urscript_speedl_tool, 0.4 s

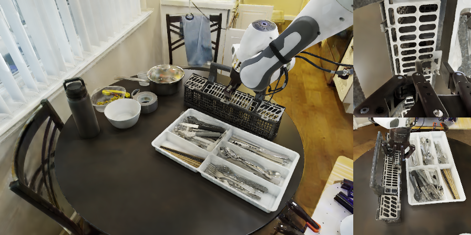R 214 572 827, -11 94 33, -63 19 -75, 32. Camera 742, -1 64 76, 100 1 0

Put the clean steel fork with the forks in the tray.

speedl(in_tool([-0.004, 0.000, -0.006, 0.01, -0.01, 0.01]), a=5)
rq_move(255)
